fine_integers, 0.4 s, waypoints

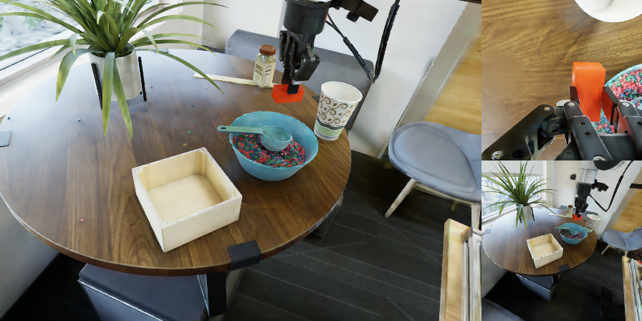R 602 -47 124, -1 -4 -100, -72 69 -2, 29. Camera 422 517 419, 32 -67 -67, -85 -51 11
60180,-4668,12353,12213,-28701,522,2894

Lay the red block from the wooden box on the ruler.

64720,-19092,8533,9591,-29914,-17,18
